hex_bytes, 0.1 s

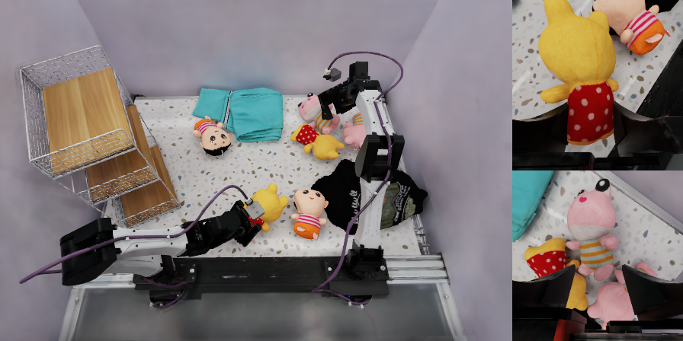R 289 871 730, -30 80 51, 85 -2 52, 88. L -26 909 292, 65 55 52, 61 3 -79, 60. Camera 980, -1 88 47, 100 1 0

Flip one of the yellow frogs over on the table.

8008008008008008000008077F07F282A8018DDC9F
